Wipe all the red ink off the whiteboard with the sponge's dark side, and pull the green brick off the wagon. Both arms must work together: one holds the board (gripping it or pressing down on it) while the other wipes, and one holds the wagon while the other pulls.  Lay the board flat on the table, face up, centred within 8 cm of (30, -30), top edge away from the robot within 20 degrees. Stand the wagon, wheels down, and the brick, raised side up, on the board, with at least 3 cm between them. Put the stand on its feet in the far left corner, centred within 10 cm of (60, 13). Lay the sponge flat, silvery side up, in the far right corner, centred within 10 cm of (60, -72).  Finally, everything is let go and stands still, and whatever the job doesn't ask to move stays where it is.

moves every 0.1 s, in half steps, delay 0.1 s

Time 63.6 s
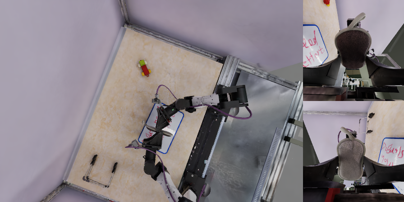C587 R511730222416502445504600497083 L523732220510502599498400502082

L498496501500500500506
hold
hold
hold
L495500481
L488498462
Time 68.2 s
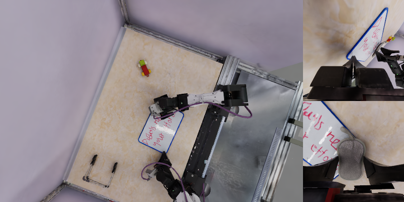C587 R522773251446582480470503595083 L530777179467578553461437567000

R493496503
R494496502
R496496501
hold
hold
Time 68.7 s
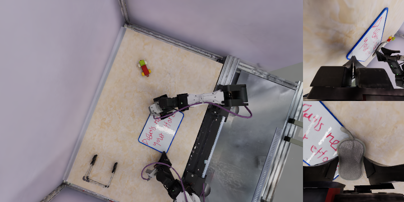C587 R521773251444581481471502596083 L530777179467578553461437567000

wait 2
R500506500 L505506507
R502510499 L507512512500502500500
R502514499 L506516515
R500516500 L501516508
R497518499 L494512502
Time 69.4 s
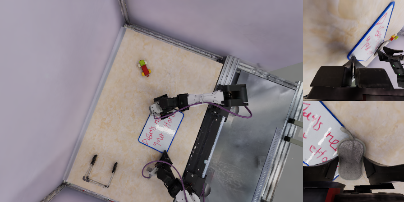C587 R522774251444581481471502596083 L532780180469579553461439569000

R497514499 L494506500
R500516500 L496510495
R500516500 L499516492
R500516500 L501516491
R502516499 L502516489
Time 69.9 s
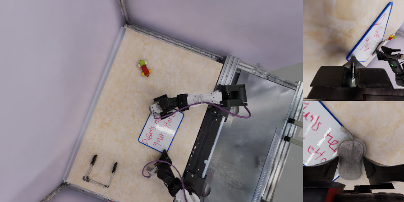C587 R521775251443580481471502596083 L532780181467576556462435566000

R504516500 L503516486495500498500
R506514500 L503516486492500496500
R506514500 L503516486492500496500
R506514500 L506516487492500496500
R506514500 L506516487492500496500
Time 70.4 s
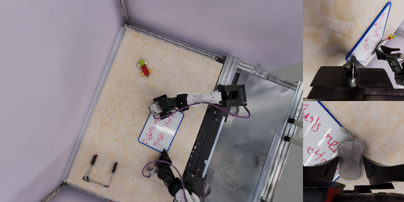C587 R521776251442579481471501596083 L531780181467576556463434566000

R506512500 L508516486492500496500
R509512501 L508516486492500496500
R509512501 L508516486492500496500
R508512499 L508516486492500496500
R509512501 L508516486492500496500
R509512501 L508516486492500496500
R509512501 L508516486492500496500
R497512474 L508516486492500496500
R484512446 L508516486492500496500
R473512427500502494500 L508516486492500496500
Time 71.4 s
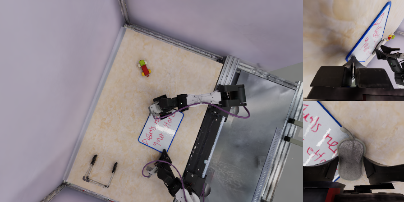C587 R519776250441579482470500595083 L531780182467575557463434566000

R473514412499502492500 L508516486492500496500
R478516406496504491500 L508516486492500496500
R484516412496504489500 L508516486492500496500
R485518414495506487500 L508516486492500496500
R484518416497506486500 L508516486492500496500
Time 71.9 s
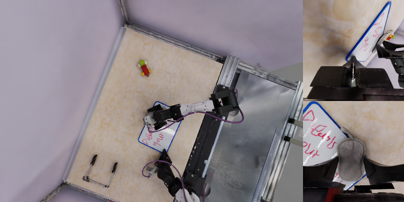C587 R510775235440577481468498595083 L531780182467575557463434566000

R486518422497506486500 L508516486492500496500
R487518419499506485500 L508516486492500496500
R490520421501506485500 L508516486492500496500
R490520423501506485500 L508516486492500496500
R491522420501504485500 L508516486492500496500
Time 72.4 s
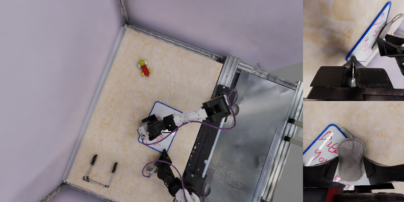C587 R501775218439577480469500595083 L531780182467575557463434566000

R493522424501506485500 L508516486492500496500
R492522428503506484500 L508516486492500496500
R492524426503506484500 L508516486492500496500
R494524426503504484500 L508516486492500496500
R494524427503504484500 L508516486492500496500
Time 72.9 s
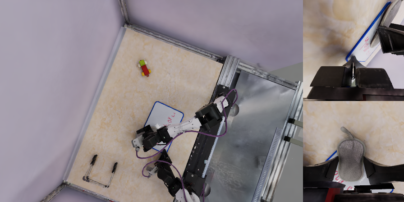C587 R493775202438576480469500595083 L531780182467575557463434566000

R535524440503504484500 L508516486492500496500
R574526453502504482500 L508516486492500496500
R597526468502504482500 L508516486492500496500
R588524478501502480500 L508516486492500496500
R572524486501500480500 L508516486492500496500
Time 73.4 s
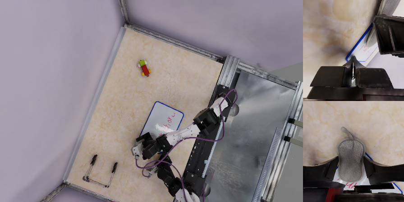C587 R494775191436575481471499596083 L531780182467575557463434566000

R569524525503500480500 L508516486492500496500
R576524561502502478500 L508516486492500496500
R587520585502502478500 L508516486492500496500
R577522580504502477500 L508516486492500496500
R566522586505502479500 L508516486492500496500
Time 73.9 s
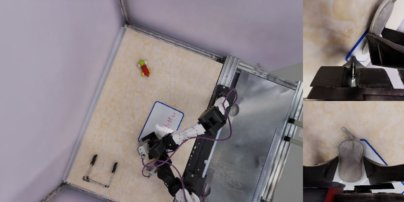C587 R502775193437575479469501595083 L531780182467575557463434566000

R562522598506502481500 L508516486492500496500
R571522615508502482500 L508516486492500496500
R563522605510504481500 L508516486492500496500
R560522604510504481500 L508516486492500496500
R560522604509504484500 L508516486492500496500
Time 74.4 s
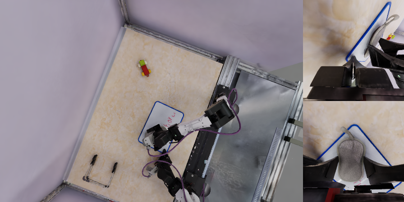C587 R510775205438575477468503595083 L531780182467575557463434566000

R571522616509504484500 L508516486492500496500
R563520605511504483500 L508516486492500496500
R563522605510504481500 L508514486492500496500
R565522600508502482500 L508514486492500496500
R574520611508502482500 L508514486492500496500
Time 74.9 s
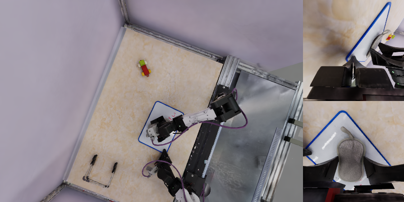C587 R516775218438575477468503595083 L531780182467575557463434565000

R565520600508504482500 L506514487492500496500
R564520598508504482500 L506514487492500496500
R570520596508502482500 L506514487493500498500
R578520605506502483500 L506512487493500498500
R568518592506504483500 L506512487493500498500
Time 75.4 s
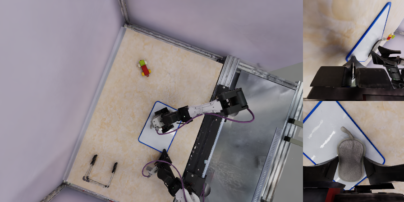C587 R522775232438575477468503595083 L531780182467575557463434565000

R555520563506504483500 L506514487492500496500
R544520533506502483500 L506512487492500496500
R543478541504502483500 L506512487492500496500
R545436562504504483500 L506512487492500496500
R532402586503510484500 L506512487492500496500
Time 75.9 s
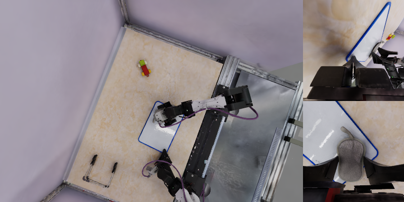C587 R527775241440577479469501595083 L531780182467575557463434566000

R509376597503512490500 L506512487492498496500
R479360593500512500500 L506512487492498496500
R477362592498512501500 L506512487492498496500
R481374597497512499500 L506512487492498496500
R482378601497512499500 L506512487494498496500
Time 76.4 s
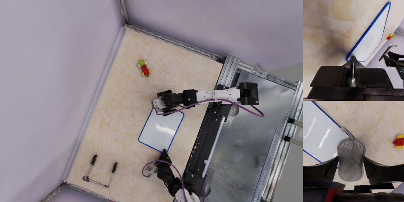C587 R524757260442580488480500598083 L531780182467575557464434566000

R480388606497514499500 L506512487494498496500
R479402608497514497500 L506512487494498496500
R483426598496512495500 L506512487492498496500
R488440588496512495500 L506512487492498496500
R489446579495510498500 L506512487492498496500
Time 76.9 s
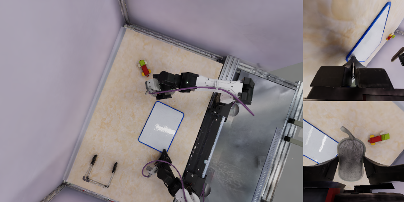C587 R517740281440580495492500600083 L531780182467575557463434566000

R495456551496506500500 L506512487492498496500
R491458557496506501500 L506512487492498496500
R489462562496508501500 L506512487492498496500
R478458579497512503500 L506512487492498496500
R486464565498510505500 L506512487492498496500
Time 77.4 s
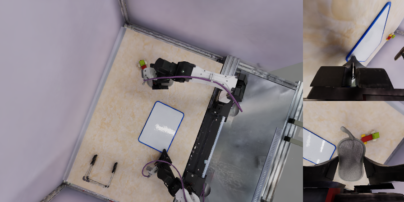C587 R513736294443582498498501600083 L531780182467575557463434566000

R488472564498510505500 L506512487492498496500
R488478564498510505500 L506512487492498496500
R474478580498512507500 L506512487492498496500
R482478566498510507500 L506512487494498496500
R486486565498510507500 L506512487492498496500
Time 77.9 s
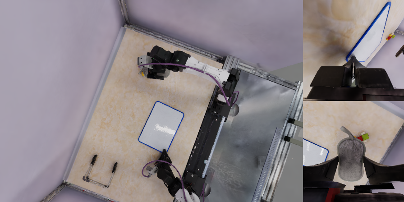C587 R508738308443582503506501600083 L531780182467575557463434566000

R485490563498510507500 L506512487492498496500
R477490570499510509500 L506512487492498496500
R481488565499510509500 L506512487492498496500
R484490555501508508500 L506512487492498496500
R485484544501506508500 L506512487492498496500
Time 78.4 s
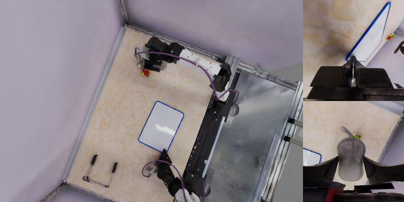C587 R505744319445583505513502599083 L531780182467575557463434566000

R481478541502506512500 L506512487492498496500
R484476542502506512500 L506512487492498496500
R489478540502506510500 L506512487492498496500
R488472537502504512500 L506512487492498496500
R487470533502504512500 L506512487494498496500
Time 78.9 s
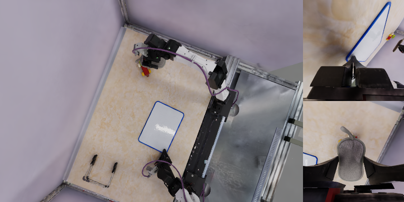C587 R504748325446584506516502599083 L531780182467575557463434566000

R488468530502504512500 L506512487492498496500
R486466531503504514500 L506512487492498496500
R486468531503504514500 L506512487494498496500
R490466525502504512500 L506512487492498496500
R489462523502502512500 L506512487492498496500
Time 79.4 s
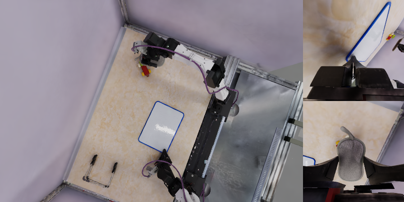C587 R503750327446584507517502599083 L531780182467575557463434566000

R490460519502502512500 L506512487492498496500
R494458517502502512500 L506512487492498496500
R497460514502502512500 L506512487492498496500
R497460514502502512500 L506512487492498496500
R497462514502502510500 L506512487492498496500
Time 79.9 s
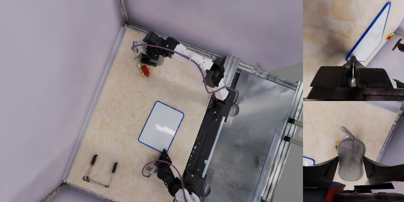C587 R502750328446584507517503598083 L531780182467575557463434566000

R495462510504502509500 L506512487492498496500
R495468504504500509500 L506512487494498496500
R499482496 L506512487494498496500
R500486496 L506512487492498496500
R502490495 L506512487492498496500
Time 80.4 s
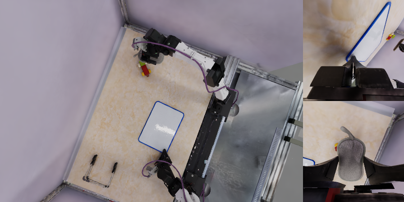C587 R501746331442581509518502598083 L531780182467575557463434566000

R502496495 L506512487492498496500
R503502497 L506512487492498496500
R501506497 L506512487492498496500
R501506497 L506512487492498496500
R499506498 L506512487492498496500
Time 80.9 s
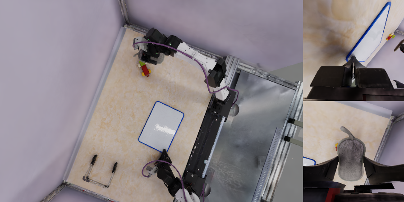C587 R501744330441580509518502598083 L531780182467575557463434566000

R499504498 L506512487492498496500
L506512487492498496500
L506512487492498496500
R496520512499502498490 L505506490492498496490
R491536527499504498490 L503498490492498496500
R486554537499506498490 L504492492494498496500
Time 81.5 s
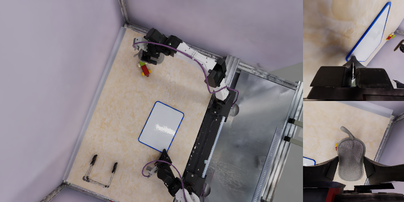C587 R501745330441580509518502598082 L531780182467575557463434566000

R483570547499508498490 L501486497
R482582556499510496490 L499480503
R483584558499510498490 L495474508
R481578556499510498490 L493474511
R479572557500510500490 L492474514505500502500
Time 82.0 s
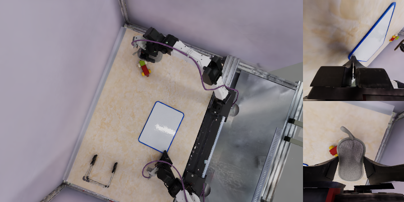C587 R500754336442581510521502598082 L533780179469580552461439569000

R479570557500510500490 L490474519508500505500
R481570556500512500490 L488474519508500505500
R482574556500512500490 L487474522510500505500
R482574556502512499490 L486474520510500505500
R483574558501512497490 L486474520511500507500
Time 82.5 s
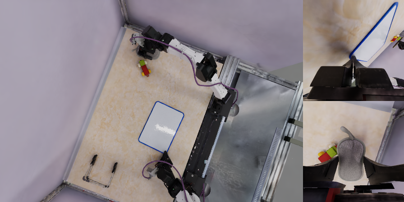C587 R496765344442581513525503597082 L533780178470581551460441570000

R485576557501512497490 L486474520511500507500
R492558546501510497490 L486476520511500507500
R500544530500508496490 L486476520511500507500
R505528519500506496490 L486476520511500507500
R502518516 L486478520511500507500
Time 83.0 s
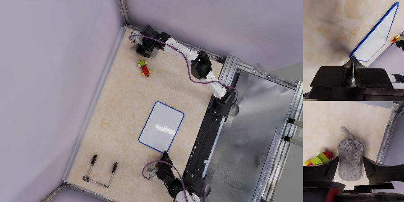C587 R494773350442580515528503596082 L533780178470581550460442571000

R504526516 L485478518510500505500
R503536514 L489482517508500505500
R505540513 L492486512506500504500
R504542511 L496492508
R506538511 L500498504
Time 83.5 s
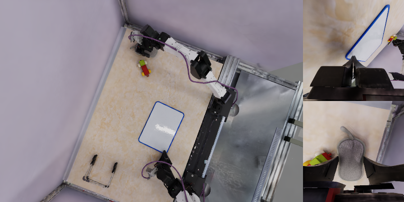C587 R493774351442580515528502596082 L531777180467579553461438568000

R507536508
R511538507498504494514
R512538504496504495507 L504502500
R512540504496504495506 L504502499
R512536504496504495500 L504502499
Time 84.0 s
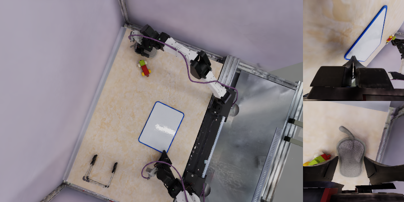C587 R493774351441579516529501596087 L531777181467578553462437568000

R510526503498502494500 L504502499
R504512500 L504502499
R510496498 L504484499
R516484498502500499500 L504466499
R532484488498500494500 L502448499
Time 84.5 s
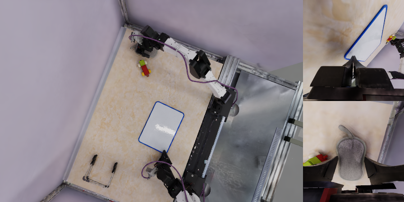C587 R493778352443580516530502595088 L531776181467578553462437568000

R547482478494500489500 L505442496
R557462470488500485500 L511450489495500493500
R559444465484500480500 L516460486492500490500
R542432476489500487500 L518480485492500490500
R520422486496500495500 L516498486492500490500
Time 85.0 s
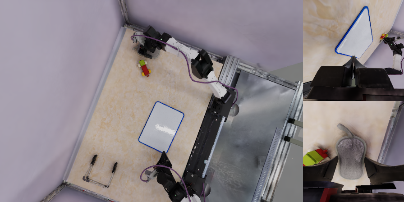C587 R499778350447584514531504595088 L529763182465575556464434566000

R499416498504498505500 L516512486493500492500
R488412502508498510500 L515514488493500492500
R484414504509498512500 L509510490496500495500
R484416504509498512500 L508508493
R484416504509498512500 L504506494
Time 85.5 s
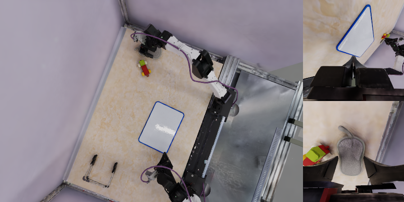C587 R500774350449585513531504595088 L530763181467577554462437568000

R484416504509498512500 L503504497
R484418504509498512500 L503502497
R485422501506498511500
R489430500506498511500
R492436496505498509500
